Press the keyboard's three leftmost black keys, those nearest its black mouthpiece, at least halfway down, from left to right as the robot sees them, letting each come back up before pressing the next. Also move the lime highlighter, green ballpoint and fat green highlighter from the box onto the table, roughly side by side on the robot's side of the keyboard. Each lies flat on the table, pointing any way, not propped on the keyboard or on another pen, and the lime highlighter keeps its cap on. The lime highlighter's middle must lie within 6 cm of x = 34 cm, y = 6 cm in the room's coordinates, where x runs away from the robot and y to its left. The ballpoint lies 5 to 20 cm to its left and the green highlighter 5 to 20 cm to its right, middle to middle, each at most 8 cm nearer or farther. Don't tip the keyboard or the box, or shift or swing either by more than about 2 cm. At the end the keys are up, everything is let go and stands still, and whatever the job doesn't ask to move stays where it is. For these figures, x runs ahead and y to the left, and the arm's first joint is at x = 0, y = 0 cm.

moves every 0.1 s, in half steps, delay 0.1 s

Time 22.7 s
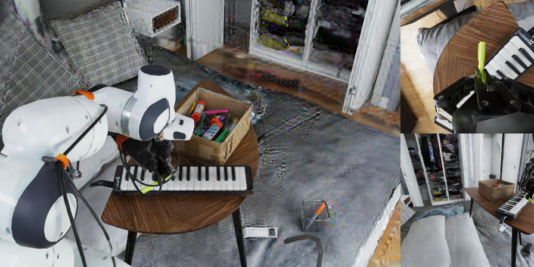C541 R472731456498600497439501579011e427626354

R491542445506528496490
R495550462506518496490
R498548480506512498490
R502542494506506500490
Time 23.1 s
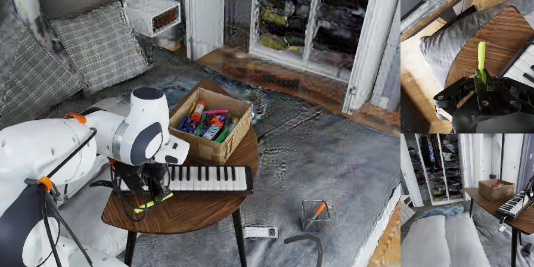C541 R470740448500600498448502585011e423629348

R504524504
R505516510
R505512516
R507512517
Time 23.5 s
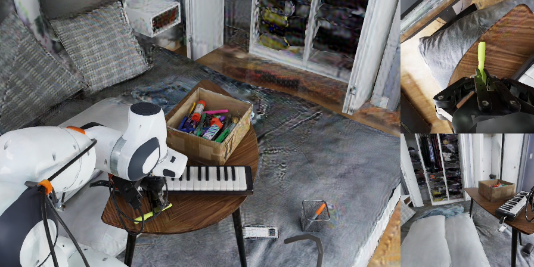C541 R469746446501600499448501585011e423629348

R507512517
R508512519
R508510519
R508510519
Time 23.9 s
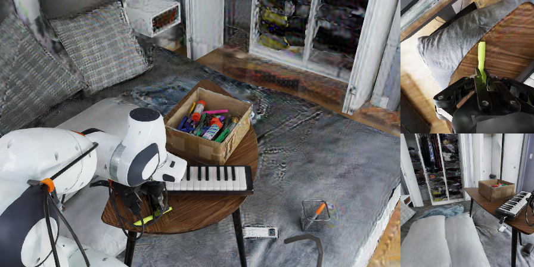C541 R469749445501600500448501585011e423629349

R508508519
R508504519500502502514
R506502520500502502512
R506502520500502502512
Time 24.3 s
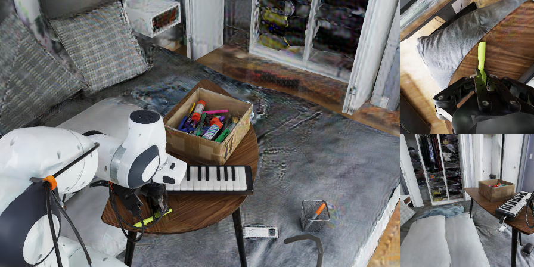C541 R469750445501600500448501585019e423628349

R508498519
R500500500500500500500
hold
hold
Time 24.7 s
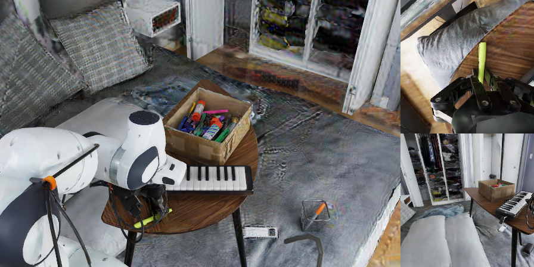C541 R469750445501600500448501585023e423628349

hold
hold
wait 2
R505456512498498502500
R510414523498494502500
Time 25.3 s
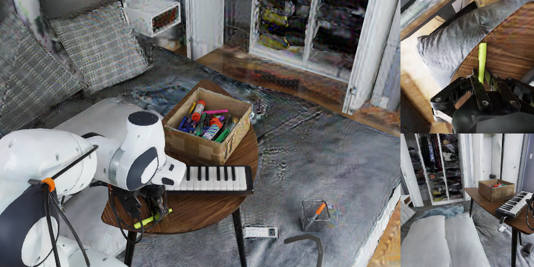C541 R469750445501600500448501585023e423629348

R520378551500486504500
R530352576502478504500
R533352586502472506500
R533362588501472508500
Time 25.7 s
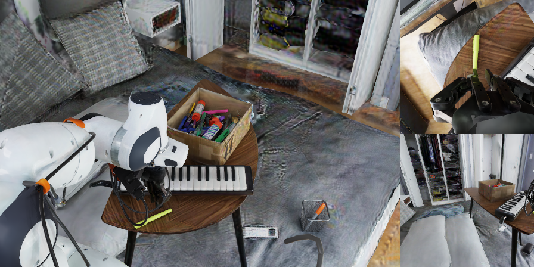C541 R472734452502600500442501582023e423629349

R533388586499472510500
R533410588497474510500
R534438592495472510500
R536456597495470510500
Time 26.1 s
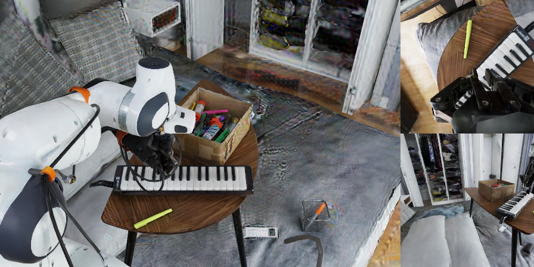C541 R476720462500600501434499575023e427626355

R536474601495470512500
R539484605497470512500
R539488607497470512500
R537490609497472512500
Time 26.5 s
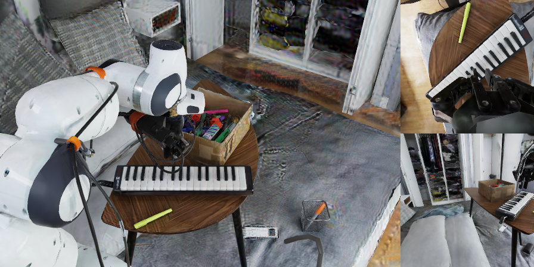C541 R481719474498600500425499566023e434624368

R535490609499472512500
R531488610499472514500
R531488610499472514500
R531488610499472514500
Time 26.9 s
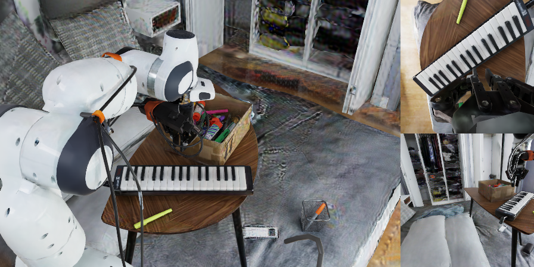C541 R487719487496600498417498556023e440624382

R533488612499472514500
R533490612499472514500
R533490612501472514500
R533490612501472514500
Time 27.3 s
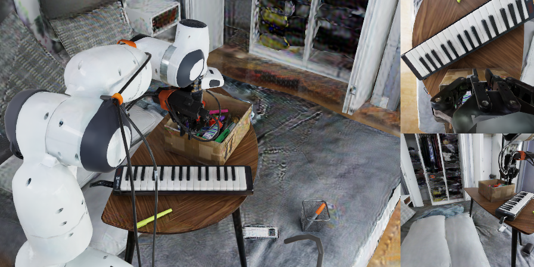C541 R492720500493600497411496546023e445626395

R533490612501472512500
R535490611501472512500
R525488586501478510500
R525490580501480510500
